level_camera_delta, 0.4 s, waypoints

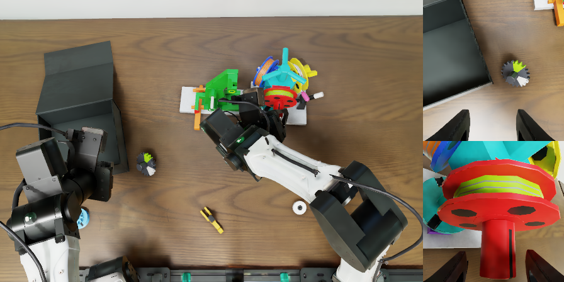R 143 785 339, 56 46 69, 73 -67 -14, 44. L -237 705 193, 9 82 57, 99 0 -16, 34. Camera 915, -2 94 33, 100 2 0

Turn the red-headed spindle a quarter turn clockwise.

R503497500495498501456 L500500500500500500501
